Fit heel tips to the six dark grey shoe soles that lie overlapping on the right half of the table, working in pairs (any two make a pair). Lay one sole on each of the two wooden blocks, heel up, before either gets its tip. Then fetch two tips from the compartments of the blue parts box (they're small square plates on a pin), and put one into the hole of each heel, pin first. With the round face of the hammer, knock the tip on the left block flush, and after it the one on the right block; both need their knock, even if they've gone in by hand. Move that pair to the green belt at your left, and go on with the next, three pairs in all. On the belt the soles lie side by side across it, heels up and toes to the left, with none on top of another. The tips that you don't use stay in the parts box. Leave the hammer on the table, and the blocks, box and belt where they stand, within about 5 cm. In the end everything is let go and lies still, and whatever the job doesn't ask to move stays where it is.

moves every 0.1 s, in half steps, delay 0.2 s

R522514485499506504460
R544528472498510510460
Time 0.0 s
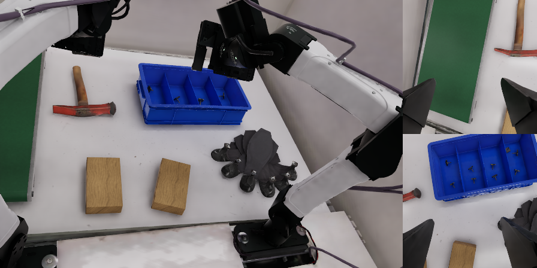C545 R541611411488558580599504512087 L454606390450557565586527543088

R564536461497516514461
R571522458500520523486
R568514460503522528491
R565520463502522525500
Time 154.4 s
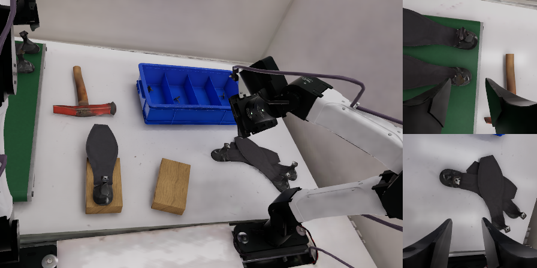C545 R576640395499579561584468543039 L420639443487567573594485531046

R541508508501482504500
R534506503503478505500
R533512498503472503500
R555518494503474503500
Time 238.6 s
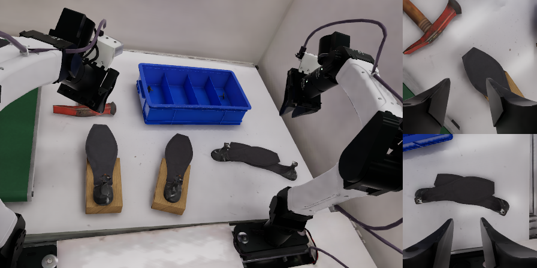C545 R604633414496588548600500509036 L479643390536573558588493454048

L557502405496566491500
L556504403494566490500
L554504400494566490500
L552504400493566488500
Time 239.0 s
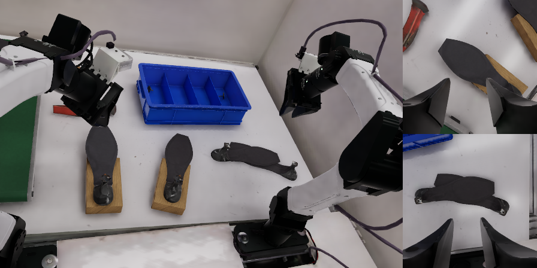C545 R604633414496588548600500509036 L486641378554571546571492430048

L553506398491566487500
L551506399491566487500
L546510409488566489500
L540512417488568489500
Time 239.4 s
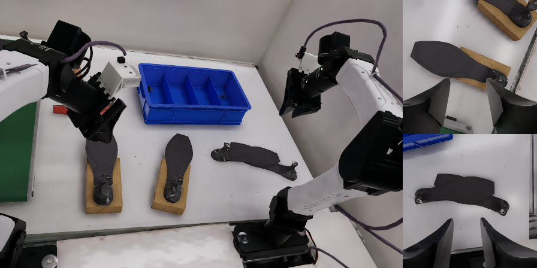C545 R604633414496588548600500509036 L491640368565570531552490415048

L532524432490552489500
L528530447490536489500
L527530459492522490500
L524532463492514492500
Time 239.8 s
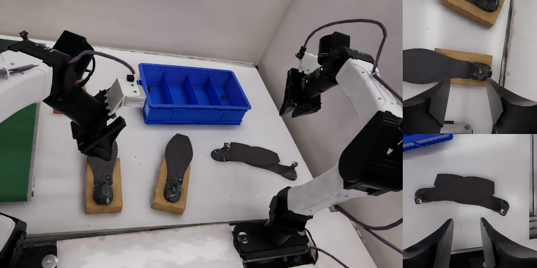C545 R604633414496588548600500509036 L494643360571569514531488406048

L523522475496512491500
L521516481499510489500
L520514485499508489500
L519516482496506491500
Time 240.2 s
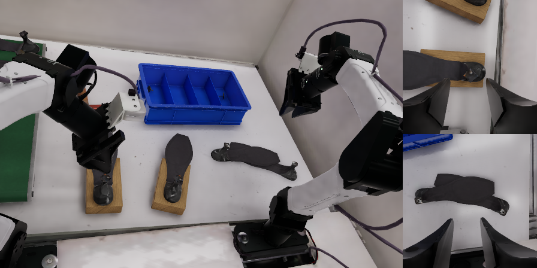C545 R604633414496588548600500509036 L495648356571570510528486405048

L521516481496506491500
L519512484496506491500
L518508486494506492500
L515502489494504492500
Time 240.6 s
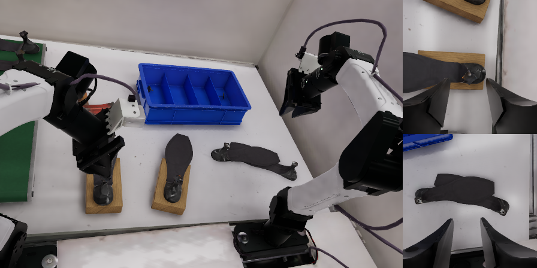C545 R604633414496588548600500509036 L496650355572569510526487404048

L515502489494504492500
L516502487494504492500
L514502487492504492500
L514502487491504494500
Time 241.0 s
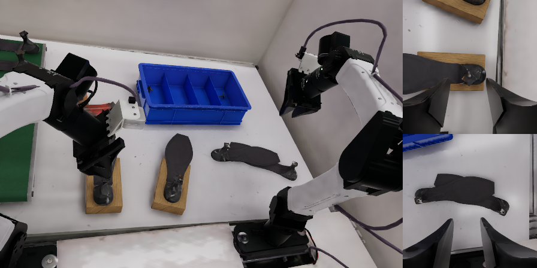C545 R604633414496588548600500509036 L496650355572569511526488404048

L509500490493504494500
L506502493495502497500
L503504497
L500504498
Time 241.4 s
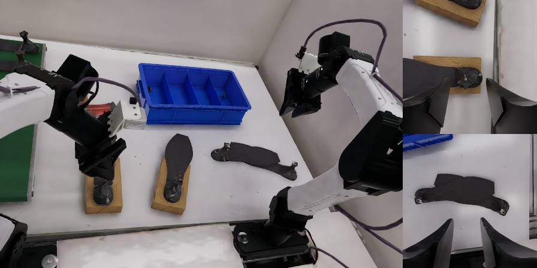C545 R604633414496588548600500509036 L498649354574566508524485404048

L499504498
hold
hold
hold
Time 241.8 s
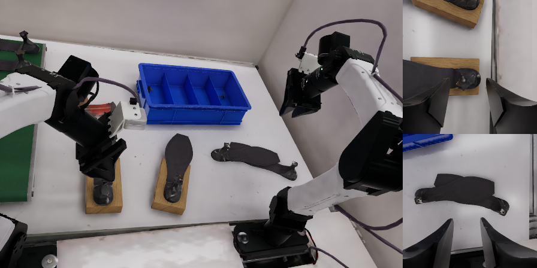C545 R604633414496588548600500509036 L498650353574566507524483404048

hold
L498518500
L500534500
L500544500
L502532507
L503522513506498500500
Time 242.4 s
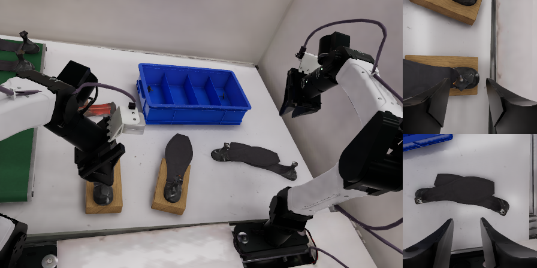C545 R604633414496588548600500509036 L497655351574567505524481405048

L502516515506498500500
L503518513506498500500
L501520511
L501520511
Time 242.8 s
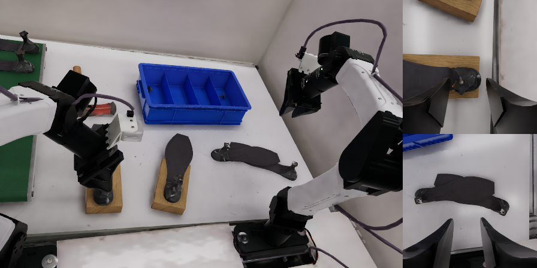C545 R604633414496588548600500509036 L497658352574567506524482405048

L501518511
L501516511
L501510511
L500504508
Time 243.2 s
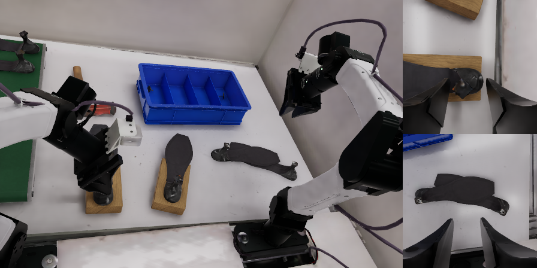C545 R604633414496588548600500509036 L498661352574567507525482405048

L500500508
L500500506
L500500506
L500500506
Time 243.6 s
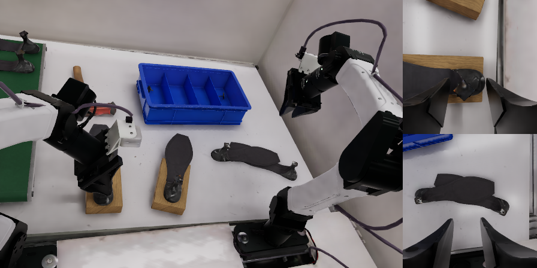C545 R604633414496588548600500509036 L498662352574566507525483405048

L499500506
L499502504
hold
hold
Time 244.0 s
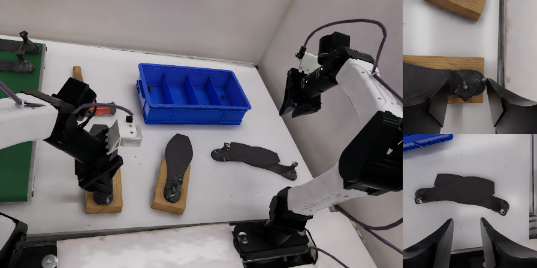C545 R604633414496588548600500509036 L498661353575566508524483404048

hold
hold
hold
L498502500500500502460
L498502500500500502460
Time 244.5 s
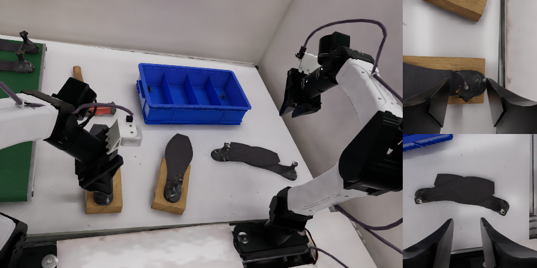C545 R604633414496588548600500509036 L498661353575566508524484404048

L498502501500500502464
L498500500500500502480
L498500500500500502480
L498500500500500502480
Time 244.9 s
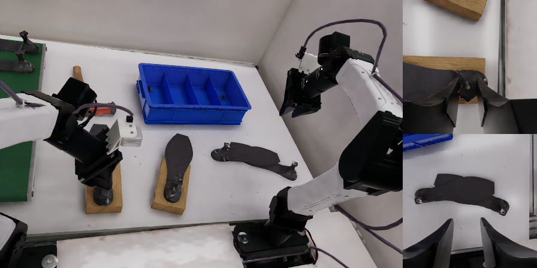C545 R604633414496588548600500509036 L498662353575566508524484404021

L498470500
L498442500
L495394505
L493356511
L473368524503492497490
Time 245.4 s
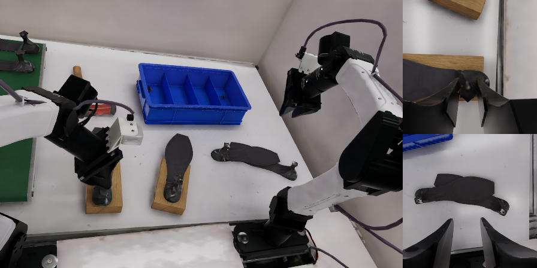C545 R604633414496588548600500509036 L497657353573568507525482405021

L453400529500484498490
L439448530495468497490
L443470531495460497490
L443480543497456495490
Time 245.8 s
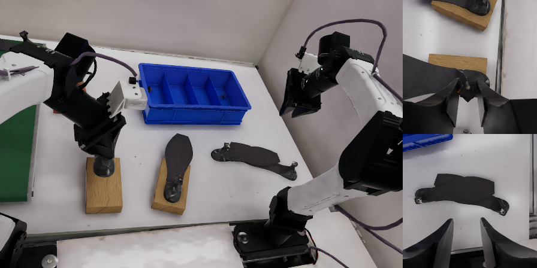C545 R604633414496588548600500509036 L492640360572568515533485407021

L438480556501452496490
L447480555505460497490
L444478564509460498490
L442478572509460498490
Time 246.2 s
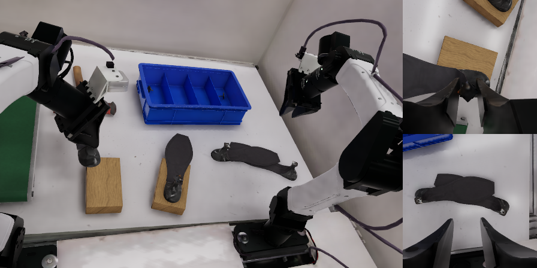C545 R604633414496588548600500509036 L483640365567569527553481417021

L445478570511464497490
L439474577513460499490
L436472579513458499490
L442470574513462499490
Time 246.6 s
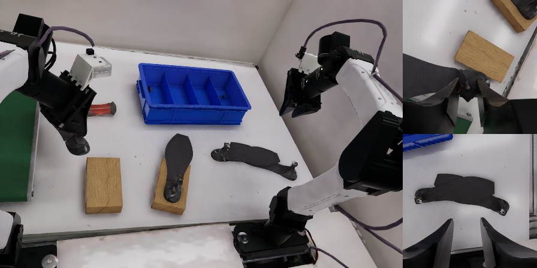C545 R604633414496588548600500509036 L476641372561570537567480428021

L434470580515458500490
L432470582515456500490
L437470575514462502490
L432468580514458502490
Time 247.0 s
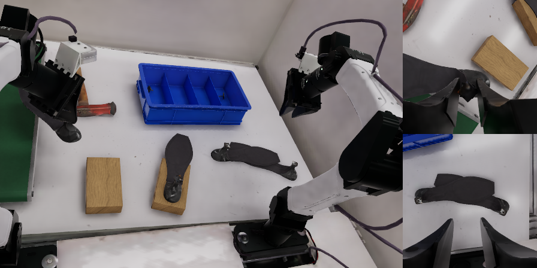C545 R604633414496588548600500509036 L468642380553570548579480442021

L427468584516456502490
L433466578516460502490
L426466580515456504490
L423464583515454504490
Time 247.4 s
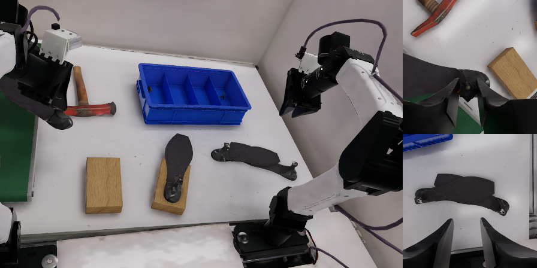C545 R604633414496588548600500509036 L459642388542571557589480458021

L429464577515460504490
L421464581515456504490
L417462582517454504490
L425460576517458504490
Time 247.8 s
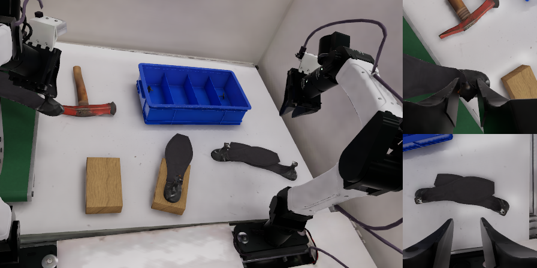C545 R604633414496588548600500509036 L451643396531572563595481475021

L418460578517454504490
L415460581517452504490
L420460577517456506490
L419460574517452506490
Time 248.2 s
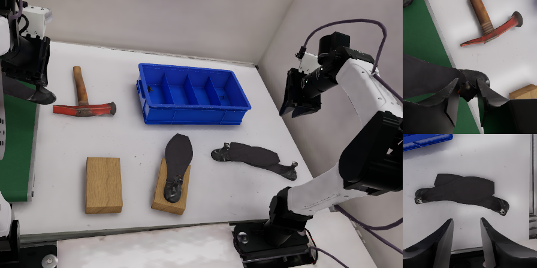C545 R604633414496588548600500509036 L442643405516572567598482496021

L418462572517446506490
L415474575517446506490
L412486577517448506490
L429484560517462506490
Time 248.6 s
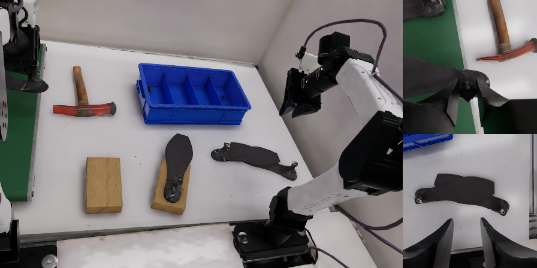C545 R604633414496588548600500509036 L435644412502573569598484515021

L443492545519474507490
L453490538521484507490
L458492535521488507490
L464506528517490506490
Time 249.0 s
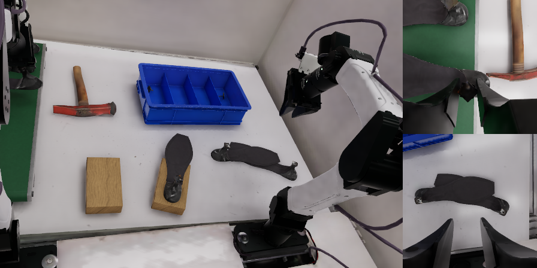C545 R604633414496588548600500509036 L430648417493573568595484526021

L468510521513492505490
L470504519513494505490
L468496521515494506490
L468492521515494506490
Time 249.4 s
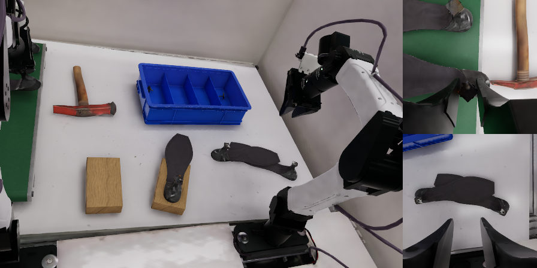C545 R604633414496588548600500509036 L429653418492572569595484527021

L470494521514494503490
L470496519514494503490
L473492518514494503490
L473488516513494505490
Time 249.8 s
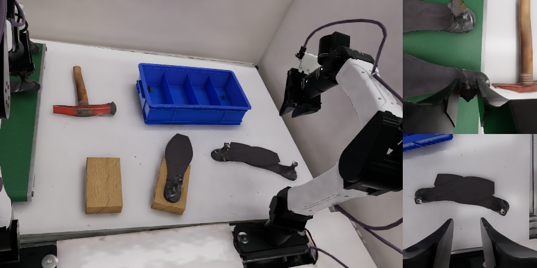C545 R604633414496588548600500509036 L428655419491572569595484528021

L475480516513494505490
L475478516513496505490
L476478514514496503490
L478480515512496503490
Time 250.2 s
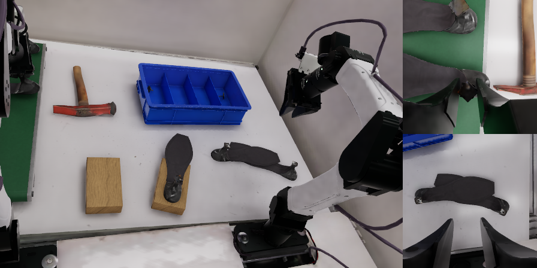C545 R604633414496588548600500509036 L427656419491571570595484528021

L478482513511496505490
L487486509507498504490
L494490507
L498494501
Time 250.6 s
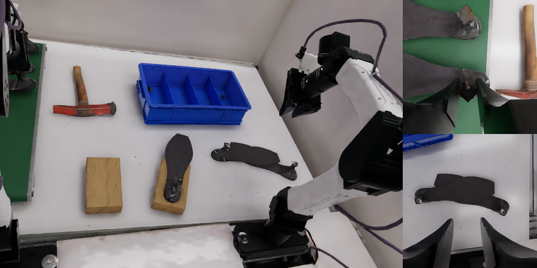C545 R604633414496588548600500509036 L425654421489568572594485529021

L500496500
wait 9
L500506500500496500490
L498512501500494500490
L498518501500492500490
L499524504500492498490
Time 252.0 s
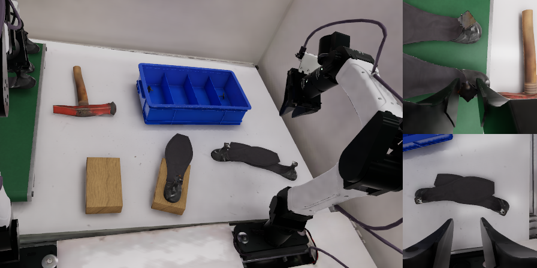C545 R604633414496588548600500509036 L424654421488567573594485530021

L503528505500494498490
L503530505
L503534505
L503532505
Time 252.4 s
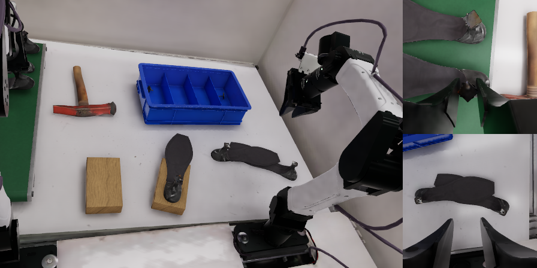C545 R604633414496588548600500509036 L423655421485567573593485533021

L505528505
L505520505
L505518503
L505518503
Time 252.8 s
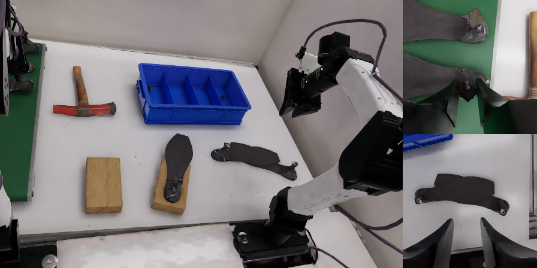C545 R604633414496588548600500509036 L423657421485567573593485533021

L505520503
L504518501
L502514500
L502506500
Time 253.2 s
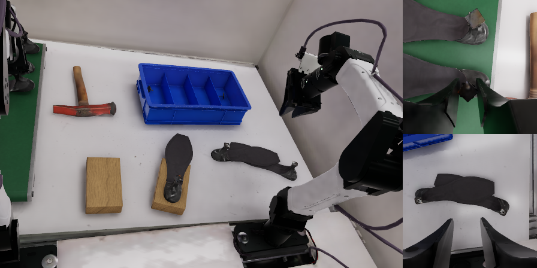C545 R604633414496588548600500509036 L423658421485567573593485534021

L502504499
L502504499
L502502499
L502502499
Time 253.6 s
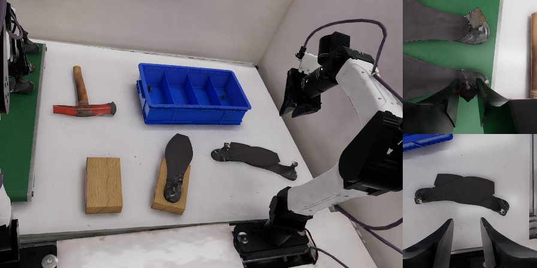C545 R604633414496588548600500509036 L423659421485567573593484534021

L502502499
L502502499
L502502499
L502502499
hold
hold
L500502498498500500526
L500502498498500500526
L500502498498500500524
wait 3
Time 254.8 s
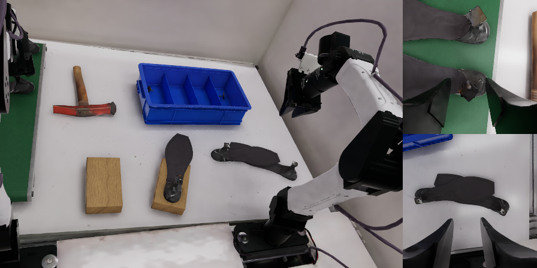C545 R604633414496588548600500509036 L423659421485567572593485534046

hold
L501450502
L501402502
L518366494504502501500
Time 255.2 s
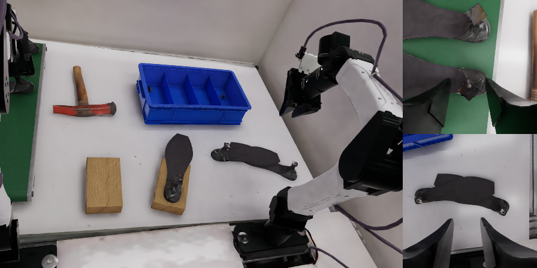C545 R604633414496588548600500509036 L423660421485569571593485534046

L537346483508504502500
L559378463506520501500
L566416459502534500500
L572458454500544500500
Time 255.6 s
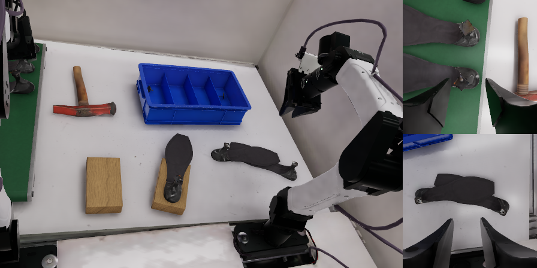C545 R604633414496588548600500509036 L427642421486567573594485532046

L583482451498552500500
L579486458500546498500
L588486454502548499500
L588484454506548500500
